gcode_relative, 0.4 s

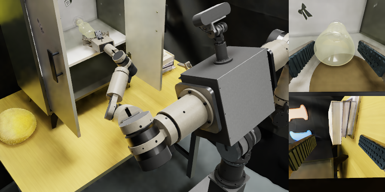R 563 -232 120, 98 -1 -17, -17 0 -98, 76. L 858 105 346, 97 -20 -15, -20 -98 0, 75. Base. Camera -449 936 1248, 56 -51 -65, -67 -74 0

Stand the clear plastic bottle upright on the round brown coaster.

T2 G91 G1 X0.0 Y0.4 Z-1.5 A0.0 B0.0 C0.0 S67.8
